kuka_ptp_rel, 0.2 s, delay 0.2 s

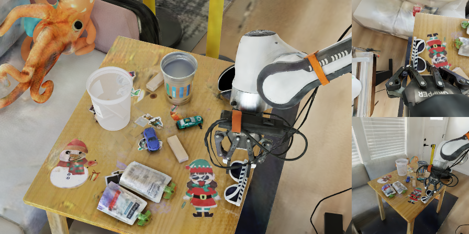R joints -7 -10 14 -138 39 126 76, 464 157 28, 2 48 -88, 100 -3 0, 45. Camera 488 948 1195, 10 -62 -78, -99 -16 0

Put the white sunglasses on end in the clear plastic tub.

PTP_REL {A1 0.15, A2 3.52, A3 1.09, A4 10.17, A5 -8.96, A6 -6.37, A7 1.91}
GRIP(4.7)
